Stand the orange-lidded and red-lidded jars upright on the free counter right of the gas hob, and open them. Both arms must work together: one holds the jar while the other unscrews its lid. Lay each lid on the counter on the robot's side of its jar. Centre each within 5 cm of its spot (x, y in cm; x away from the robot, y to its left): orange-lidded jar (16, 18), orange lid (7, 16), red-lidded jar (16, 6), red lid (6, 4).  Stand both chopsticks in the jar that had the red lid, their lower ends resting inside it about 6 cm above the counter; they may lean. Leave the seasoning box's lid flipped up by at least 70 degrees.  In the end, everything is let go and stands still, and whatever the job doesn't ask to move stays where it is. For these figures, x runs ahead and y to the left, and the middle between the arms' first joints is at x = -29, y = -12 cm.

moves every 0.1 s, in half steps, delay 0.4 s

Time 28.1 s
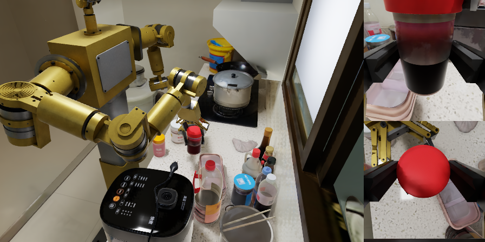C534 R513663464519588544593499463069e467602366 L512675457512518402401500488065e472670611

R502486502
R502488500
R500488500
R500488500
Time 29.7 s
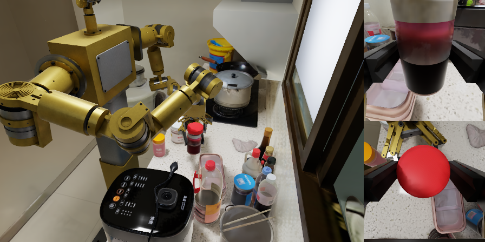C534 R513657464507588547599499487069e468598370 L512675457511518402401500488065e472670611

hold
hold
L510502502e503498505
L537512511500492500490e506498509
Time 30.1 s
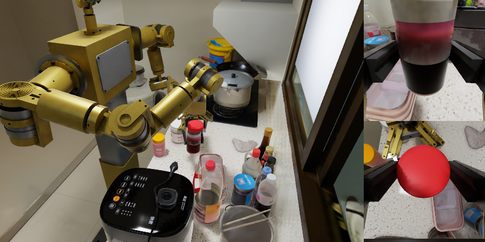C534 R513654464507588547599499487069e468596370 L511674457511519402401501489065e473670611

L571522525500484500490e505496519
L591534538500480498490e506494525
L605536551498476498490e509492532
L603536559499480496490e510490534
L594536565497484493490e512488537
L579532567497488493490e513486541
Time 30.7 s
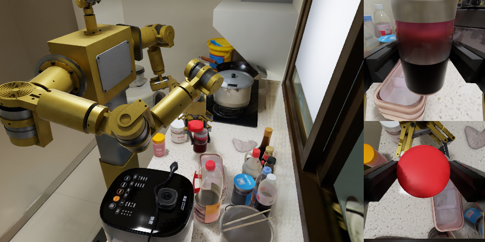C534 R513654464507588547599499487069e468596370 L522675460519517403402500481065e474669613

L554538564499496494490e515484541
L532542562501502496490e511484539
L510550559505508497490e510484536
L493556552506512499490e509486532
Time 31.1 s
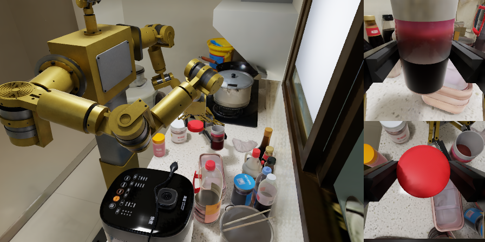C534 R513654464507588547599499487069e468596370 L543681472533513406406501467065e476667620

L483558548508514503490e509486528
L478554543507512505490e508488526
L482544533507508505490e505490519
L488528520506506503490e504494511
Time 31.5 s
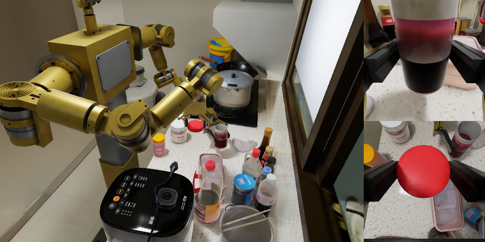C534 R513654464507588547599499487069e468596370 L548690484530512405405503470065e478664628

L496510509e501498504
hold
hold
hold
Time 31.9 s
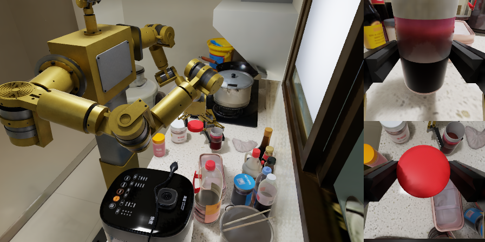C534 R513654464507588547599499487069e468596370 L543700492521518404402500478065e480662632

hold
L500512500
L500524500
L500522498
L500514498
L500512500
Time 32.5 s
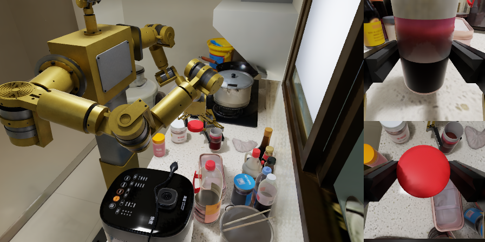C534 R513654464507588547599499487069e468596370 L543701493521518404402500479065e480662633

L500506500500500500526
L500500498500500500526
L500500498500500500523
L500502500500500500507
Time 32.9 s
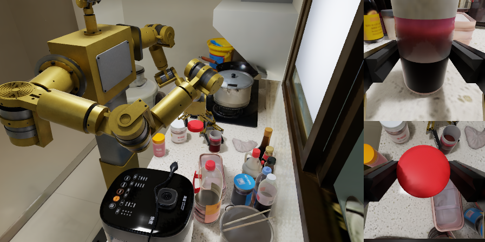C534 R513654464507588547599499487069e468596370 L543706493521519404402500479065e479663631

hold
hold
hold
L493470529
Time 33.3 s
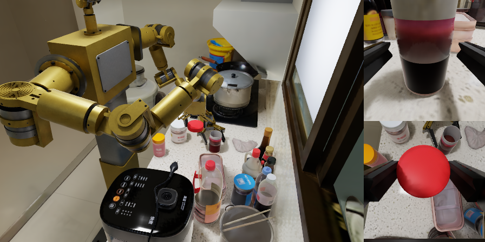C534 R513654464507588547599499487069e468596370 L543706493521518404402500479089e479663631

L488438557
L489426559
L490418547
L491414541
L491412537
L494452521
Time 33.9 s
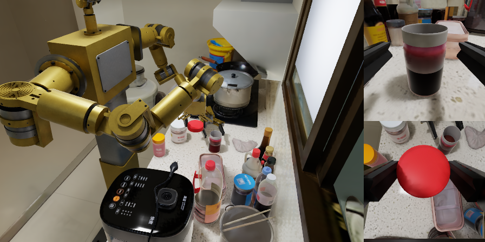C534 R513654464507588547599499487069e468596370 L542696499521517404402500479089e478659639

L497490508
hold
hold
hold
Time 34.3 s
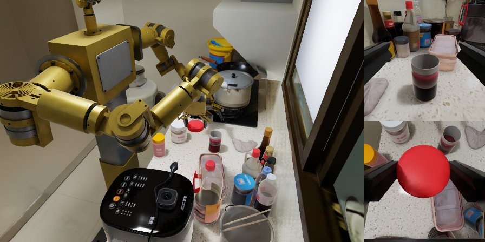C534 R513654464507588547599499487069e468596370 L540678507521517404402500479089e480649652

R506520511500506500490e501510508
R522570536497518504490e502534533
R533630565495530505490e501560563
R526676592497538506490e491584586
R505694607497536504490e481596598
R482686613498530502490e469594604
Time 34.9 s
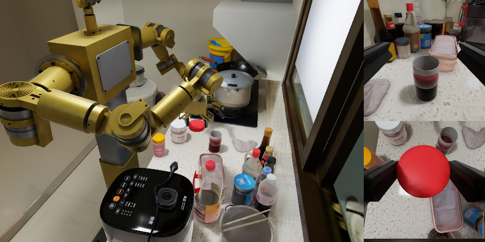C534 R516657466509588546598499482069e468598373 L541677507521517404402501479089e480648653

R466654614502524498490e460580597
R456612600505516497490e462562575
R462566564502506498490e474536546
R479526529e488514520
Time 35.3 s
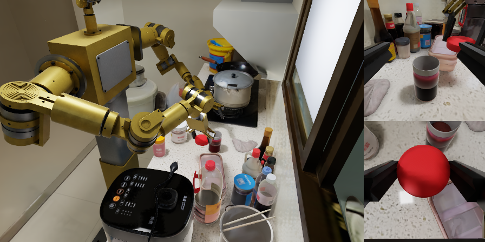C534 R523693484521589540589499454069e466614389 L541677507521517404402501479089e480648653

R495504507
hold
hold
hold
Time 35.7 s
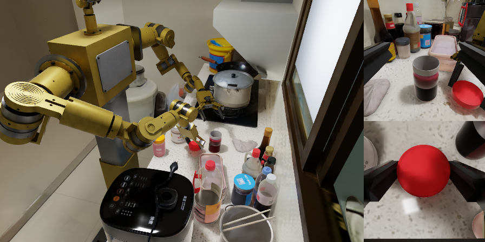C534 R516714500526588539584499445069e460626403 L540677507521517404402501479089e480648653

R500512500
R500524500
R498522500
R498516500
R498514500
R498508500500500500517
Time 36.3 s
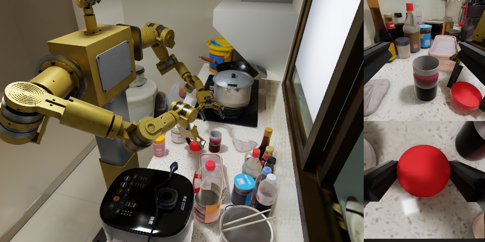C534 R517715500527588539583499445069e459626404 L540677507521517404402501479089e480648653

R500502500500500500517
R500500500500500500515
R500500500500500500505
hold
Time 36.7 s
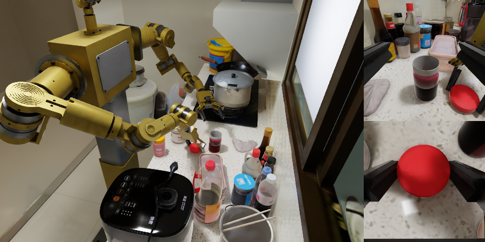C534 R517718500527588539583499445070e459627404 L540677507521517404402501479089e480648653

hold
hold
R489456492
R478414484502498498500
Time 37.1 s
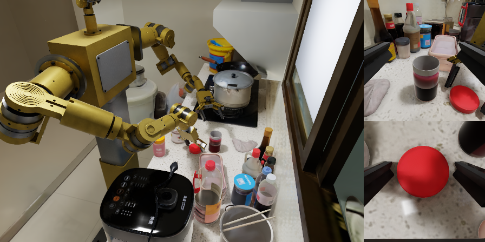C534 R517718500527588539583499445084e459627404 L540677507521517404402501479089e480648653

R461410479507494495500
R438426473509494494500
R428438469510492492500
R424442470510492492500
R422442472509492494500
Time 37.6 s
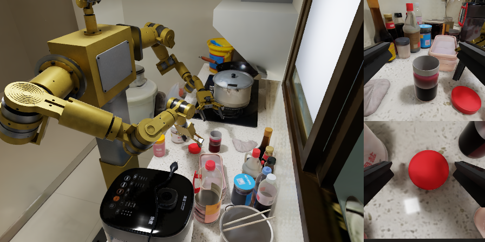C534 R512707499526587541584500446084e461626398 L540677507521517404402501479089e480648653

R420440471509492494500
R456468482505496495500
R493494493
hold
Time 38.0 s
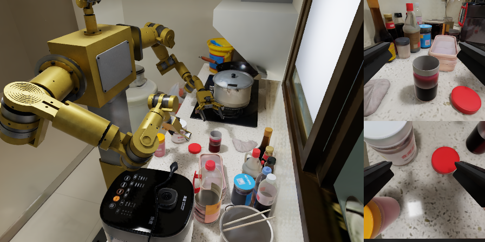C534 R495693495528582550587501450084e461625382 L540677507521517404402501479089e480648653

hold
hold
R498498500e501496496
R492494499503500494500e504484487
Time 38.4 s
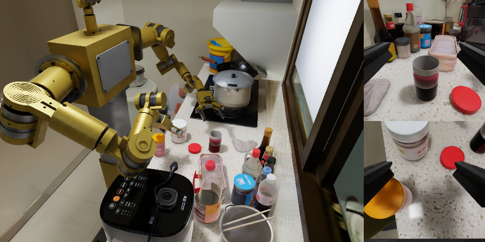C534 R487687492528580553588500452084e461624375 L540677507521517404402501479089e480648653

R480490498506498487500e508468475
R463490491509494485500e512454468
R444492486510492490500e513444462
R431498476509490494500e511442463
R424502472509488497500e508446467
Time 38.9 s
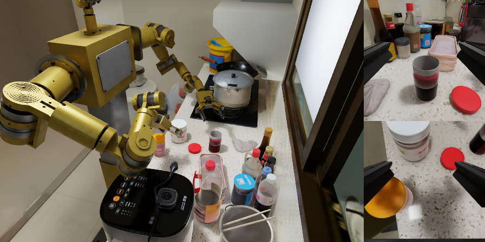C534 R485686492531578554588499452084e462622373 L540677507521517404402501479089e480648653

R432504470504490503500e505456474
R455504478502494502500e503472484
R485500491e501488494
hold
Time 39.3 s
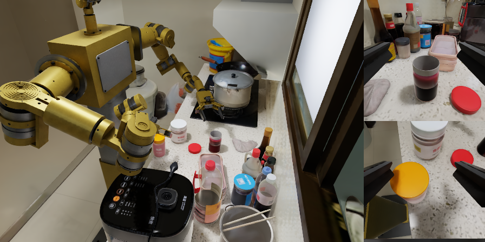C534 R472685489532571563590498457084e464612366 L540677507521517404402501479089e480648653

hold
hold
hold
R507508505
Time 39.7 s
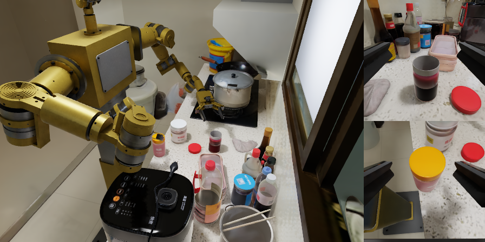C534 R464686485528571565592500460084e465606363 L540677507521517404402501479089e480648653

R512516512
R514520513
R506514509
R506514511
R507518516e507498519
R507520518e506500521
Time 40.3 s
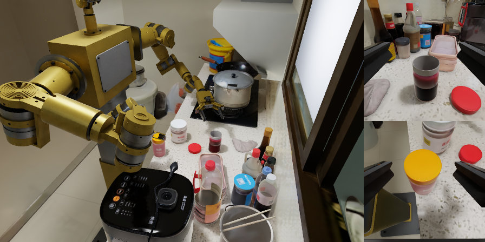C534 R467687487529570565592499460084e465607364 L540677507521517404402501479089e480648653

R504512511
R499506506
R499504506
R499502504500500500460
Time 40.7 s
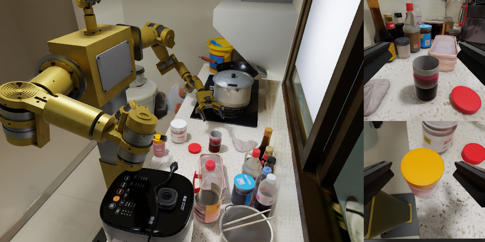C534 R468691490529570565592500460084e465608366 L540677507521517404402501479089e480648653

R500502502500500500460
R500500500500500500460
R498500500500500500460
R498500500500500500460
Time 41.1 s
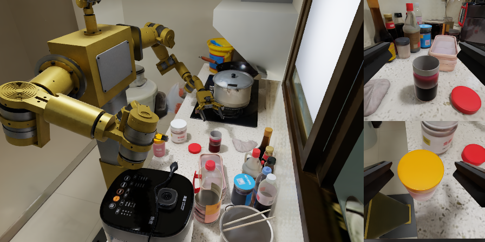C534 R469692491529570565592499460079e465608368 L540677507521517404402501479089e480648653

R500500500500500500460
R500488500
R500476500
R517454497500514500490
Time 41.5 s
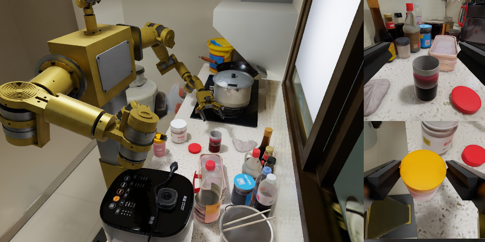C534 R469692491529570565592499460064e466608368 L540677507521517404402501479089e480648653

R538432491500530500490e514468533
R529448497502522498490e511472530
R524474500501512496490
R525488494500512500490
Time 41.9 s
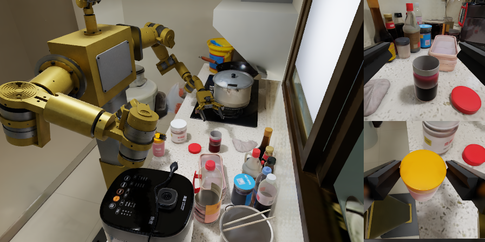C534 R469689490530571563590500457064e466607369 L540677507521517404402501479089e480648653

R523490496500512500490
R526490492500514500490
R513492498500508500490
R515494497500508500490e504482513
